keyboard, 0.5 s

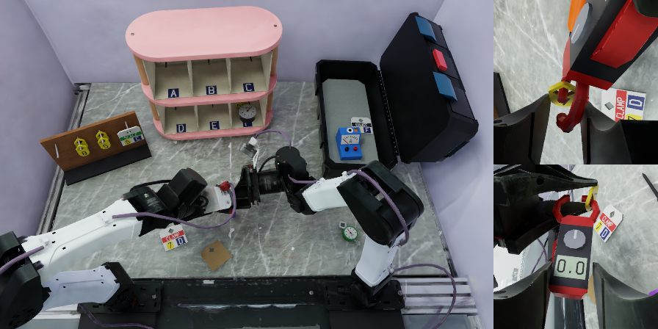R -40 830 393, -99 14 -8, 7 82 57, 37. L -139 853 401, 23 82 53, 29 46 -84, 27. Camera 961, 2 85 52, 100 -2 0

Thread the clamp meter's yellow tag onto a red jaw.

R> x37 L> x27
